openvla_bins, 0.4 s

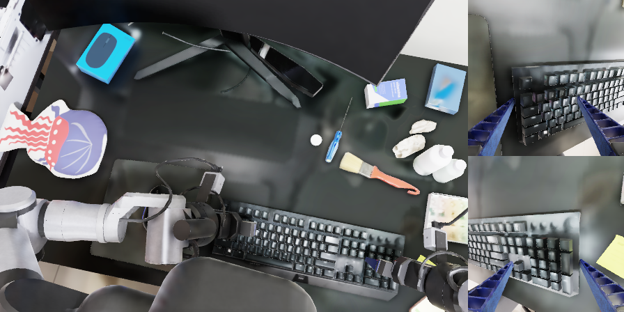R 346 244 1047, -35 -11 93, 89 28 37, 103. L -1 154 1076, 44 5 90, 89 7 -44, 102. Camera 1121, 0 -25 -97

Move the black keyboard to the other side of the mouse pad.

131 129 127 128 128 128 255 125 127 127 128 128 128 249
